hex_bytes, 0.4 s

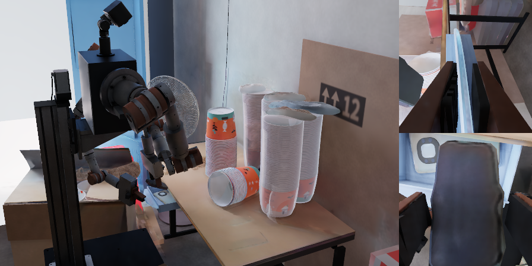R -208 914 1840, 13 98 17, 50 9 -86, 59. L -282 1026 1873, 78 15 -61, -13 99 8, 9. Camera 992, 0 34 94, 100 0 0

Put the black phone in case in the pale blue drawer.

81D8278EF8018057FF3CE800800800800800800F0F
